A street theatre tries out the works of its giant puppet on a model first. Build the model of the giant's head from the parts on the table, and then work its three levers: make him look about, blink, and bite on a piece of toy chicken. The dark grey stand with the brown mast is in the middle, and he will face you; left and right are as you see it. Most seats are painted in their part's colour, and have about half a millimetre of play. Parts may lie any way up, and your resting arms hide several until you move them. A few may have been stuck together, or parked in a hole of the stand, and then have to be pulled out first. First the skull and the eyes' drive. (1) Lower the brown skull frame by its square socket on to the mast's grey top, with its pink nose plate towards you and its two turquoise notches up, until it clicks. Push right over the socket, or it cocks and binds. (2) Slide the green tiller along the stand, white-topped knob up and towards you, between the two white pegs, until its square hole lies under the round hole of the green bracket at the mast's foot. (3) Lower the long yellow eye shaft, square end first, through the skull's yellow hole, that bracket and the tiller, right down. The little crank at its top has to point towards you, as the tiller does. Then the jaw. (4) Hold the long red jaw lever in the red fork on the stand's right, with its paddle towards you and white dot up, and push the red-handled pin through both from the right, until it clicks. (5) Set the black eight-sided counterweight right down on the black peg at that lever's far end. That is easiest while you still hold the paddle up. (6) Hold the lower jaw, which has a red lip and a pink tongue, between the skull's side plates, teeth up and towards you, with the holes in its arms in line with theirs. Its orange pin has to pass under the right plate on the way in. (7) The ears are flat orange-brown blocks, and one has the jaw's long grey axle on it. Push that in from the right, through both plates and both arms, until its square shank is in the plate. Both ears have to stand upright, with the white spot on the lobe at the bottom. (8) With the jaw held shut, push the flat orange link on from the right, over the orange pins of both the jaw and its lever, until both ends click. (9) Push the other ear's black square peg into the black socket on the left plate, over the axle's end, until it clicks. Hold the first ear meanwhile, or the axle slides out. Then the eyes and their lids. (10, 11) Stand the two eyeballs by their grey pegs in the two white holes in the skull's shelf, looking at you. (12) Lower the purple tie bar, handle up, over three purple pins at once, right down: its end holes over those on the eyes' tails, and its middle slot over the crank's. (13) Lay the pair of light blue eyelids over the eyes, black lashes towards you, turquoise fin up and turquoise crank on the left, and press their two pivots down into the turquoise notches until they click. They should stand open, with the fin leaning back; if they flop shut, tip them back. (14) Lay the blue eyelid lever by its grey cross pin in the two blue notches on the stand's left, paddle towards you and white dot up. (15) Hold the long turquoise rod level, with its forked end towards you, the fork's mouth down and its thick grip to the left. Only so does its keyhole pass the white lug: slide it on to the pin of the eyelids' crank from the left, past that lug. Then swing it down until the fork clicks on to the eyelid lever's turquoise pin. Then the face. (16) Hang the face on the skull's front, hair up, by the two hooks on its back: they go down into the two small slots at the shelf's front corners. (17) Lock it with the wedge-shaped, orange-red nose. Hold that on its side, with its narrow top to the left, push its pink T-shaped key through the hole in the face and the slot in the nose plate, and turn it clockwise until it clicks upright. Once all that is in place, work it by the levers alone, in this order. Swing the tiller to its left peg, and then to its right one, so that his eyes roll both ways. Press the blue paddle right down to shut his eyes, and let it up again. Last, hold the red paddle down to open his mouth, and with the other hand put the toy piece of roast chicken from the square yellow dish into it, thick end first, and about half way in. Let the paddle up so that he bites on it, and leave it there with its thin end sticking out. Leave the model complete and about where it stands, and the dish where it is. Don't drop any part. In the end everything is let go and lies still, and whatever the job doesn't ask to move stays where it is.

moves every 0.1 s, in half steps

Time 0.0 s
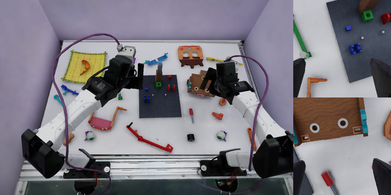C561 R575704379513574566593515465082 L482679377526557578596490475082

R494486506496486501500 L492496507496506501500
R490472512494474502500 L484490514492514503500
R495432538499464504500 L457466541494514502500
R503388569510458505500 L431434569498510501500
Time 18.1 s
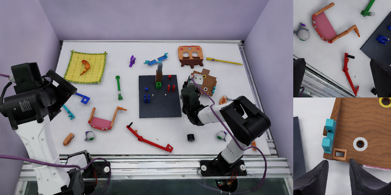C561 R554724393521529593597500478025 L426659339488580559564461566082

R494498441494502496500
R482492421494494496500
R487492435487490492500
R497496456481490490500
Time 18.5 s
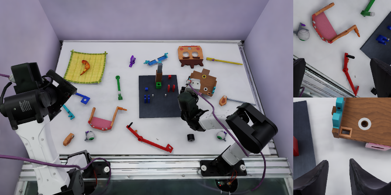C561 R550723385519530593598497481025 L426659339488580559564461566082

R510496488472490487540
R513490506467488486540
R511468519467486491540
R511458517466482493518
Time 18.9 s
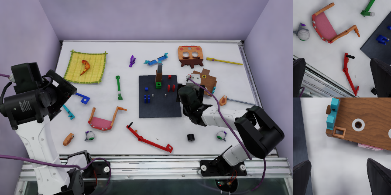C561 R552722385519540589598490484068 L426659339488580559564461566082

R514458503463480492513
R517462494459478493500
R517470475453472493500
R516474462446466496500
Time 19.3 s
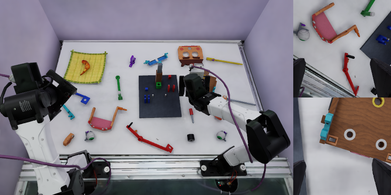C561 R556714387514555582599486492080 L426659339488580559564461566082

R529460481446464503500
R543444506448468510500
R558462539451474518500
R561500557452476519500
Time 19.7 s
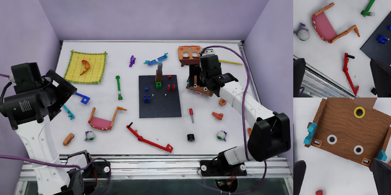C561 R565703393506570571600491500080 L426659339488580559564461566082

R545540541455476518500
R528550524461478516500
R501526504478480514500
R488496502491482512500
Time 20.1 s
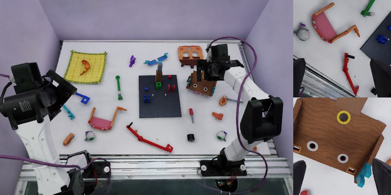C561 R573710398500582557600497505080 L426659339488580559564461566082

R484486502499484509500
R488488502499488504500
R492488503501492504500
R495488504503492503500
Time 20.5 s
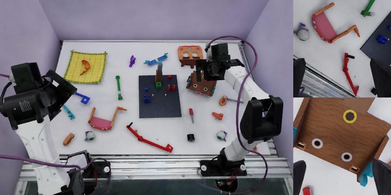C561 R571710397496583556600499508080 L426659339488580559564461566082

R495492504503494503500
R497494503
R497494503
R499494503
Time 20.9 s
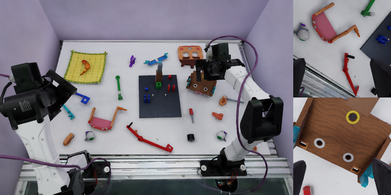C561 R571710397494583556599500511080 L426659339488580559564461566082

R501494504
R501494504
R501494504
R501494504
R501494502
R501494502
R501496502
R499494503
R499496503
R499496503
R499496503
R498496501
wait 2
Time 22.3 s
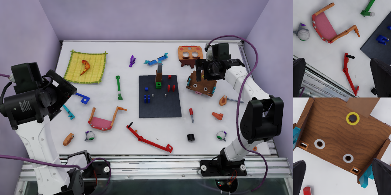C561 R571709398494582556599500511080 L426659339488580559564461566082

hold
hold
hold
hold
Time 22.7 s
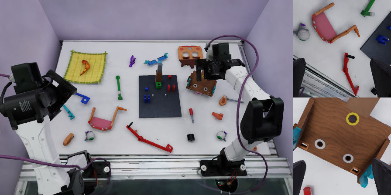C561 R571709398494582557599500511080 L426659339488580559564461566082

R509512461469510503460
R519522423439518507460
R533508420419532512460
R546512422403544514483
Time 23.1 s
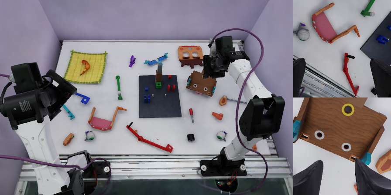C561 R574703397495588546600504503034 L426659339488580559564461566082

R550534425397550516487
R547550424397552516500
R535574413401548514500
R524584413407544514500
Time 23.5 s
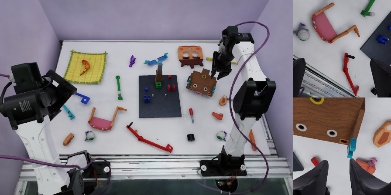C561 R582707395496599514597507478026 L426659339488580559564461566082

R513578417421536511500
R506564428433528509500
R501540442453520506500
R496522455465512504500
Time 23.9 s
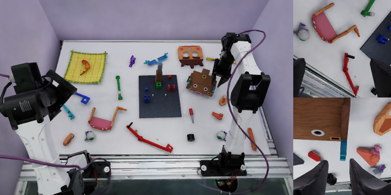C561 R584715391493600494594505466026 L426659339488580559564461566082

R496514459472508504500
R495512462474506503500
R495514463475506502500
R498516465475506502500
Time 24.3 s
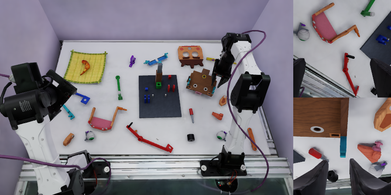C561 R583715390492599491593504463026 L426659339488580559564461566082

R497516467478504504500
R499512473482502502500
R500504481490502501500
R500498489
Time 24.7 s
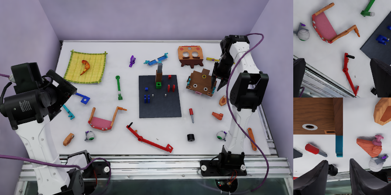C561 R583717386491598483592502462026 L426659339488580559564461566082

R501498496
hold
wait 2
R498518501499500503500
R497534503495500504500
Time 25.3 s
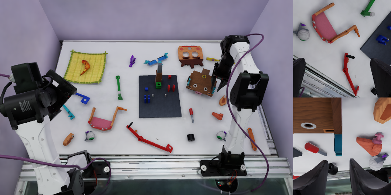C561 R583717386490598482592502461026 L426659339488580559564461566082

R497536503495500504500
R498540505
R496544501
R498540501
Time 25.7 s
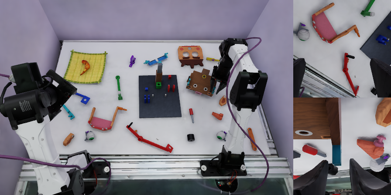C561 R582722384489597477592501461026 L426659339488580559564461566082

R498534505503500501500
R497526510
R497524510
R498524505
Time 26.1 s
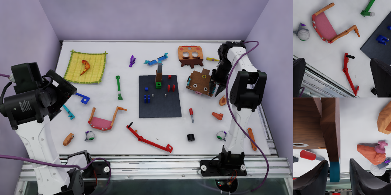C561 R582726383489596476592501461026 L426659339488580559564461566082

R498520505504500501500
R496516506
R497508510506500500500
R497506510506500500500
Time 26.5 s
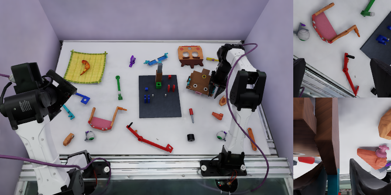C561 R582728382488596475592501461026 L426659339488580559564461566082

R498502511506498500500
R497502510506498500500
R497502510506498500500
R497502510506498500500
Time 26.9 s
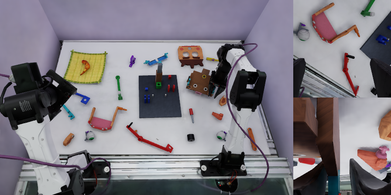C561 R582728382488596476592501460026 L426659339488580559564461566082

R498500507
R498498505
R497496503
R499496503
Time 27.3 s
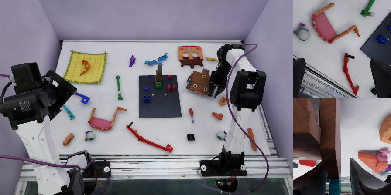C561 R582729383488597477592502460026 L426659339488580559564461566082

R501496502
R501496502
R501494502
R500494500
R500494500
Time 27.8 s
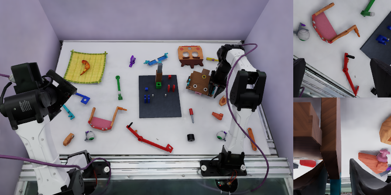C561 R582729383488597477592502460026 L426659339488580559564461566082

R500494500
hold
hold
R502502499498500501474
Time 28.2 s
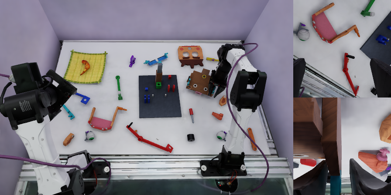C561 R582728383488597478592502461026 L426659339488580559564461566082

R502502499498500501474
R500500500500500500483
R499502498500500500493
R499502498500500500493
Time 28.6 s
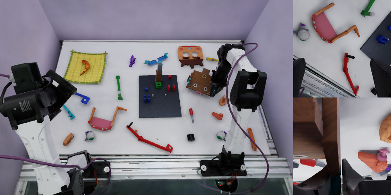C561 R582728383488597478592502461008 L426659339488580559564461566082

R500500500500500500493
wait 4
R499478496498500501493 L507492514505522507460
R498454494 L516486526509544514460
R480426503508496504493 L530474547516570522460
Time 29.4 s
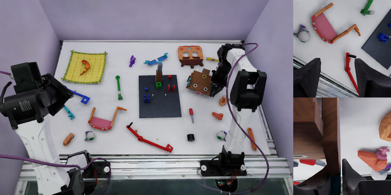C561 R582727383488597477592502461008 L426659340490579561570462560042

R464402513519492506493 L539464562521586529483
R431374516538484510493 L550454574527600535487
R402352512550478514493 L554448578532604537495
R379338507558472520493 L557444575539604539500
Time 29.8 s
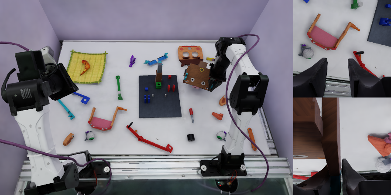C561 R574713384488599491595508469008 L432655350508574567593470522027

R370338504564470524493 L561444574544604539500
R364356513565468528493 L567442569545600537500
R358372525568468531493 L570440566547596536500
R342398546568466535493 L568444560545586531500
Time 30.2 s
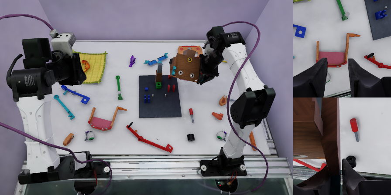C561 R555692381478596515597523491008 L440650360528565570596485475027

R329416563569466539493 L566450553544578527500
R321440575564468541493 L552458539537562521500
R317456583558470543493 L544462529531550514500
R315464581554472544493 L531468516522532509500
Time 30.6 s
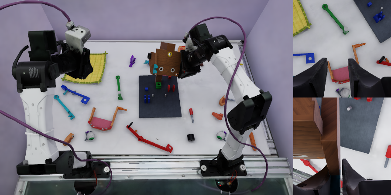C561 R532686385461587531592535516008 L446646366541560569586499450027

R310468581552472545493 L522474509517522505500
R302476571547472547493 L518480504511514502500
R297484562543472548493 L516482503509512501500
R295482544541472549493 L513482502508510499500
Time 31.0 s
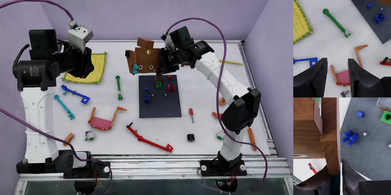C561 R507686389444574537582544537008 L447646367543558569584502446027

R294470531540470552493 L513482502508510499500
R298460513540470553493 L513486500506508500500
R301454497537468555493 L509490501504506499500
R321458486533472550493 L504496501
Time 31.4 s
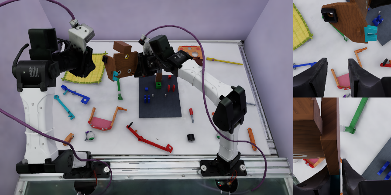C561 R482688386428561534568550554008 L449643367546556569582504443027

R339460477528474547493
R371464483523478541493
R394462489520484538493 L496502501
R416462498517488534493 L496502501
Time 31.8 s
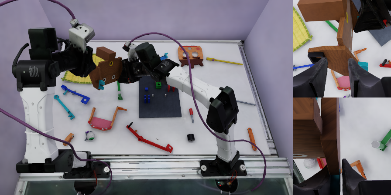C561 R466688380419551529556553564008 L449643367547556569581504442027

R430462502515492531493
R445466507512494528493
R455468510511496524493
R462472514509496520493
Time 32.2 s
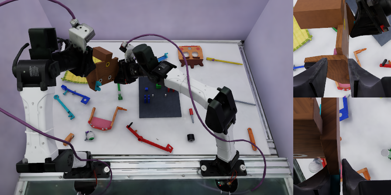C561 R463686379416547528552553566008 L449643367547556569581504442027

R465476515507498519493
R467476514507498519493
R467474514509498518493
R469470513509498518493
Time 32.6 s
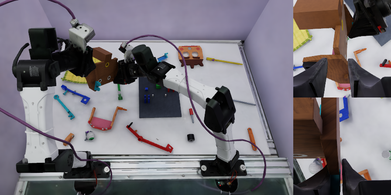C561 R461688379416546528552555566008 L449643367547556569581504442027

R474464511511498517493
R480460509511498517493
R484460510512498515493
R490466508510500509493
